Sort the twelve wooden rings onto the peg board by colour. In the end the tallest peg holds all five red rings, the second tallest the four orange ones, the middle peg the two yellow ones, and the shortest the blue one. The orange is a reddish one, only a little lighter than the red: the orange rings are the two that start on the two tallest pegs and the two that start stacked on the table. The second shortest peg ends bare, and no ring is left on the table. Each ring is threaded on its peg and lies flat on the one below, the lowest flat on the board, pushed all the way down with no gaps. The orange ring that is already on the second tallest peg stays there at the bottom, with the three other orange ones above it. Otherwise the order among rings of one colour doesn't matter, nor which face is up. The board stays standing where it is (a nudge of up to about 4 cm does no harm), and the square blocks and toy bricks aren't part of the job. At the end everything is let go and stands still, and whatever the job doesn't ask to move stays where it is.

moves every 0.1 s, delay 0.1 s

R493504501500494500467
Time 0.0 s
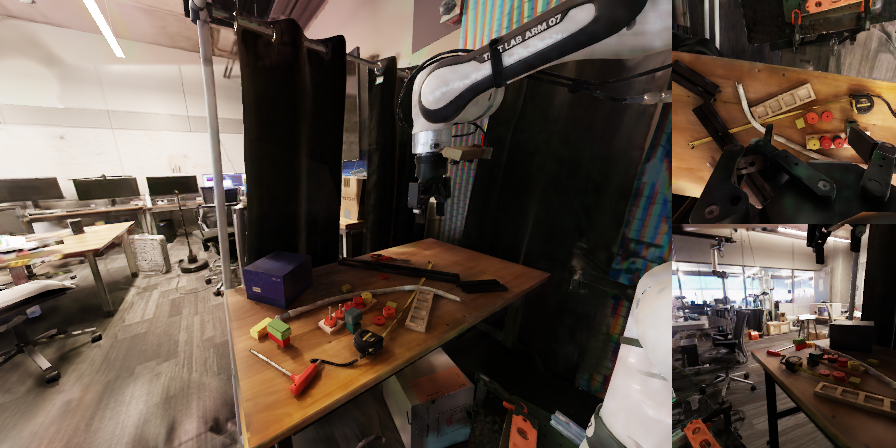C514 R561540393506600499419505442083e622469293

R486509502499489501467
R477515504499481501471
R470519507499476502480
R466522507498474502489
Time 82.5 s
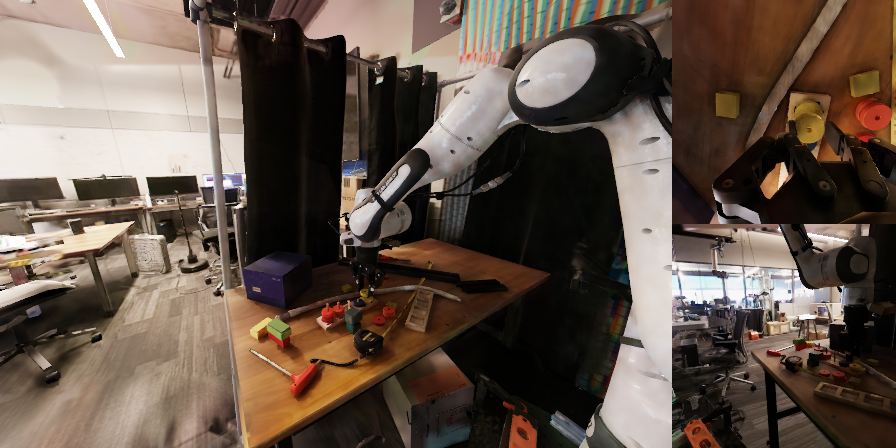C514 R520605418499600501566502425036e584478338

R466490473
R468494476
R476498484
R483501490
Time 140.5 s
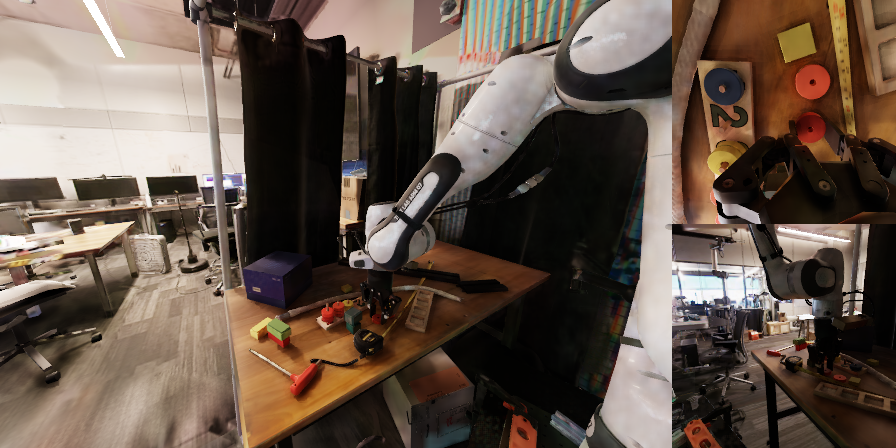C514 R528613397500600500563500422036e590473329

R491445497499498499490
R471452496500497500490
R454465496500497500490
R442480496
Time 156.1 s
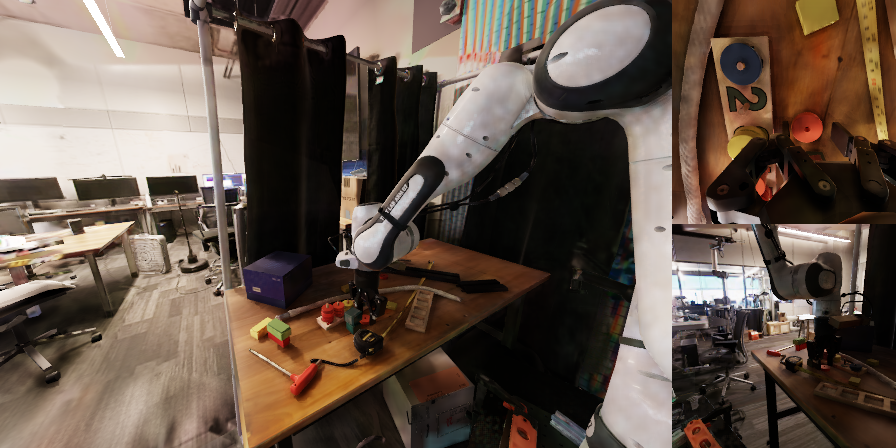C514 R519615397500600499557499418050e585475333

hold
hold
hold
hold
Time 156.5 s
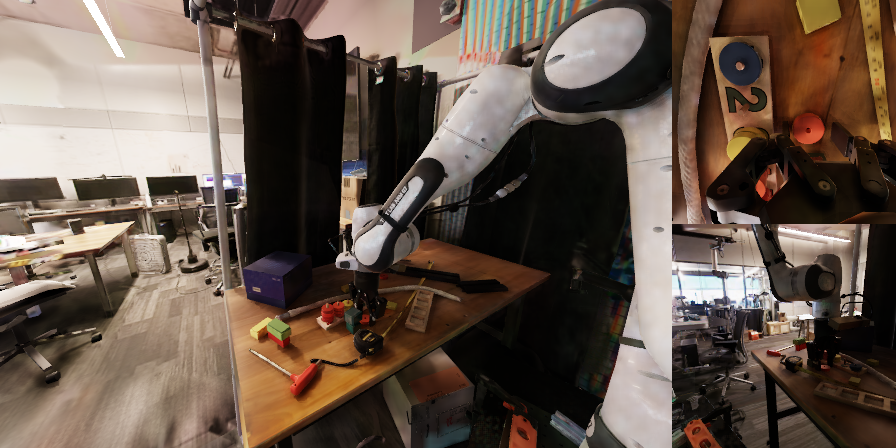C514 R519616397500600500557500418050e584476333

R500499500500500499460
R500500500500500499460
R500500500500500500460
R501500500500500500463
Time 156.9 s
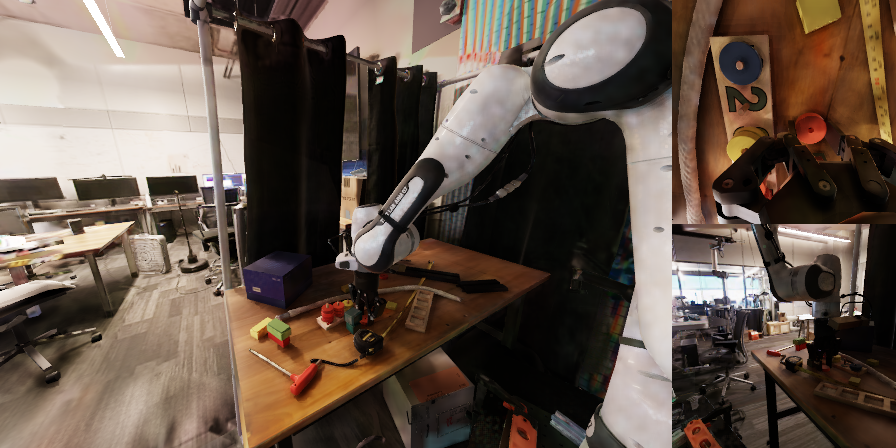C514 R519616397500600500557500418036e584476333

R501500500500500500464
R501500500500500500464
R501500500500500500464
hold
R502496500
R504492499
R504485499
R504478499
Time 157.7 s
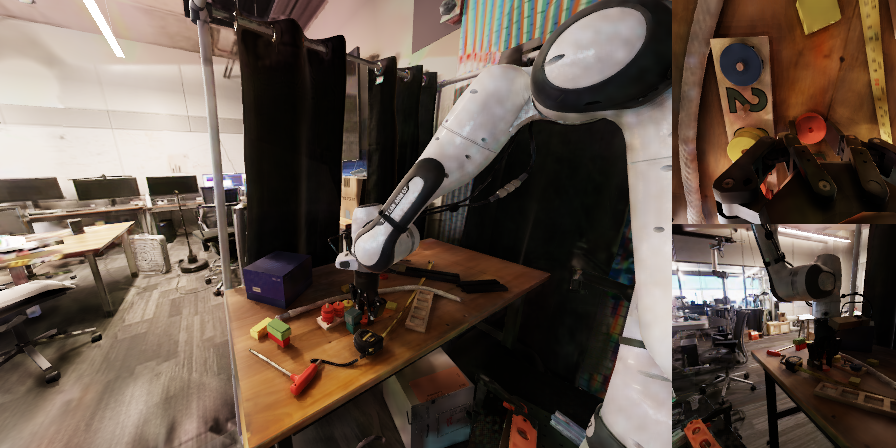C514 R519616398500600500557500418036e585475333

R503470498
R504465496
R505461496
R505460496
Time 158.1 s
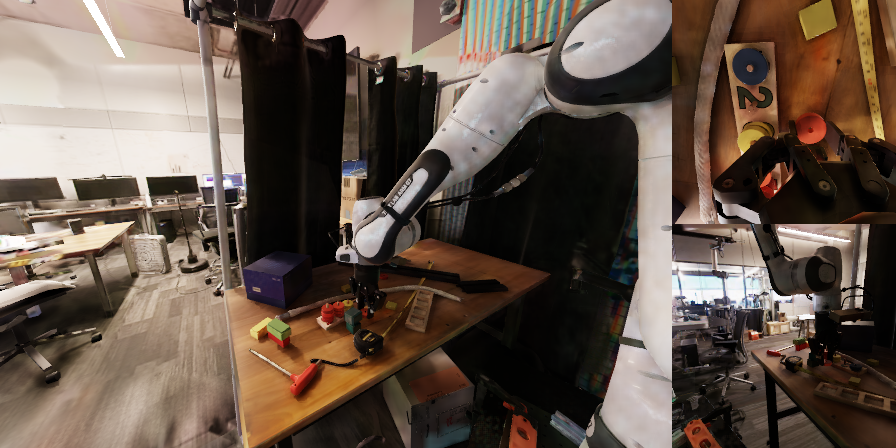C514 R519609399499600502557502418036e587474330

R497465498
R489471500498498499490
R475480503497496499490
R463488505497493499490
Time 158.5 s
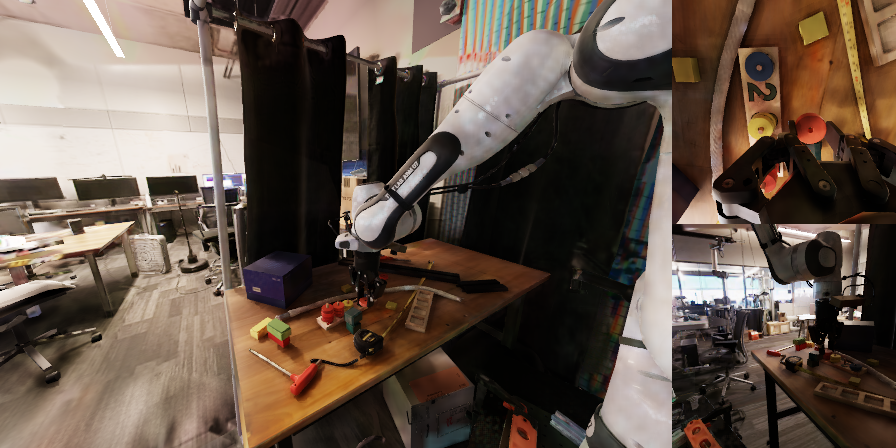C514 R518600399499600502557502418036e589472327

R456494507497492499490
R454500509497491499490
R459504510497491498490
R464507510497491498490
